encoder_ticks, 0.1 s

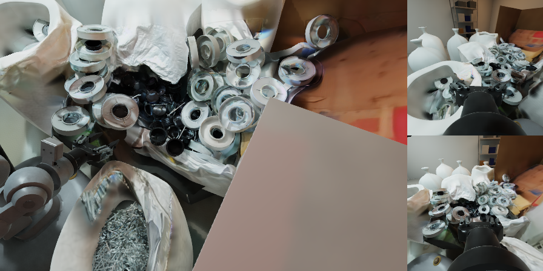R joints -102 74 70 133 14 -40 -43, 328 -328 347, 76 22 -61, 27 -96 -1, 61. L joints 133 -51 -71 -136 -46 17 9, 307 328 353, 79 -22 -58, -27 -96 -1, 101. Camera 226 -805 1119, 35 29 -89, 64 -77 0
884,2886,2846,3566,2211,1590,1562,61,3557,1468,1241,504,1521,2246,2155,101

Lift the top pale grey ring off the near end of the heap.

894,2740,2785,3511,2363,1575,1723,32,3557,1468,1241,504,1521,2246,2155,101
